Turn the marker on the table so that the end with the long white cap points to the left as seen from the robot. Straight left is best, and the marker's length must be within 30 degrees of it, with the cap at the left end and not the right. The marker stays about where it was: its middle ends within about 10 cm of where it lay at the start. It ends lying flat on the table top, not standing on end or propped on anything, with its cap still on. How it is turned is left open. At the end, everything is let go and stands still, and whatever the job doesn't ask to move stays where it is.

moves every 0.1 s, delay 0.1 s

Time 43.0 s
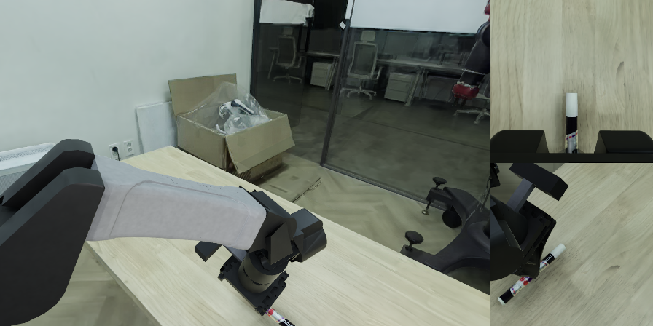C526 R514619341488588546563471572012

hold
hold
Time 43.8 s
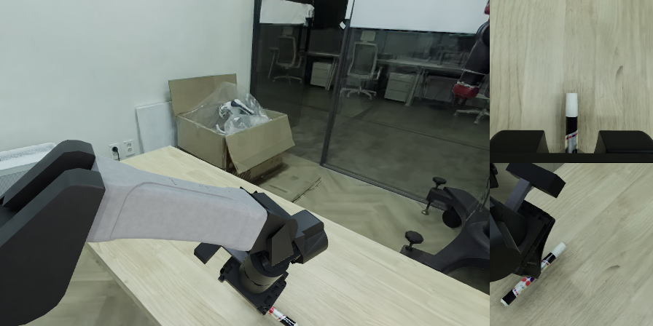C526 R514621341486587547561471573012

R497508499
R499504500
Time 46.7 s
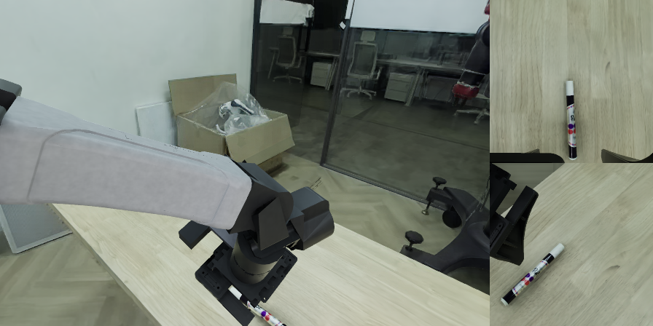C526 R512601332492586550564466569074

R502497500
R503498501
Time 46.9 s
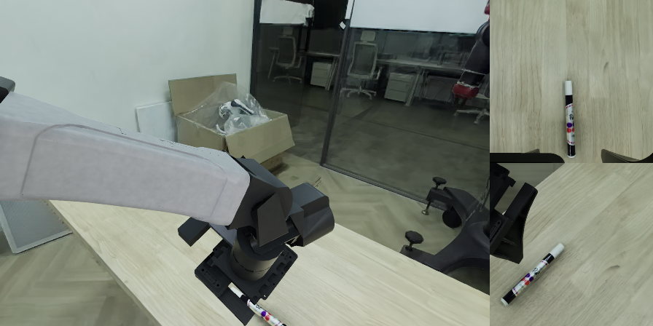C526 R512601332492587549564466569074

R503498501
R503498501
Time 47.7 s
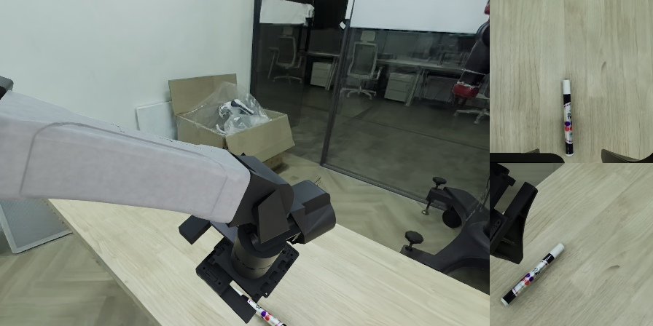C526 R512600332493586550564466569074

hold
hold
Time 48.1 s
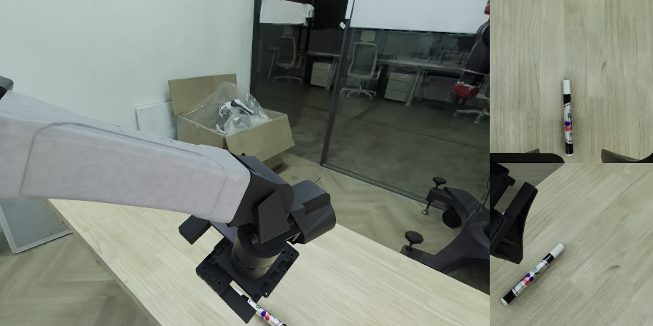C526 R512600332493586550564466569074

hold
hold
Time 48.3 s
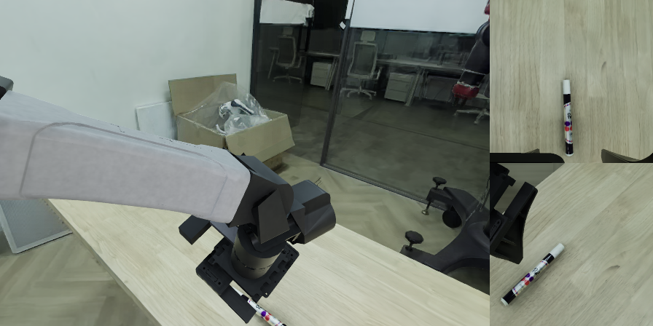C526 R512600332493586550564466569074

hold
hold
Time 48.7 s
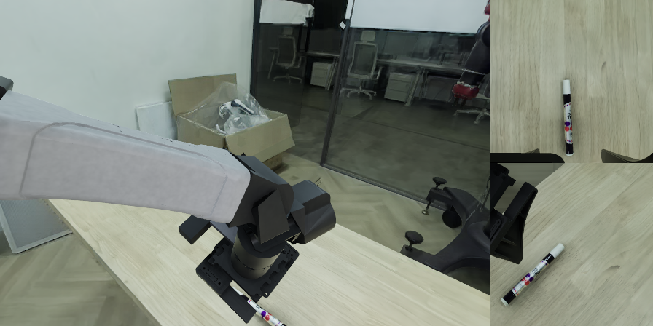C526 R512600332493586550564466569074

done
